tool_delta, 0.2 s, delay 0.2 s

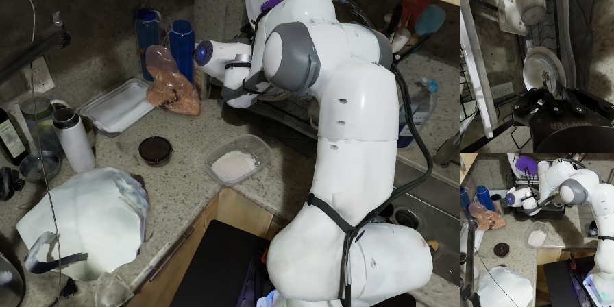R 153 714 951, 53 67 53, -46 75 -48, 30. Camera 855, 7 76 65, 100 -9 0

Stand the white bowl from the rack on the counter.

R496501506499499500501
